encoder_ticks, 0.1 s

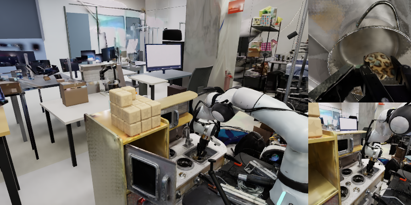R joints 5 74 -30 -83 70 137 -119, 620 -195 -13, 10 21 -97, -82 57 3, 37. Camera -146 862 863, 73 -60 -33, -63 -78 0
2106,2893,1709,1102,2850,3602,696,37

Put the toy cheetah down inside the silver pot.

2088,2920,1723,1138,2871,3621,678,64
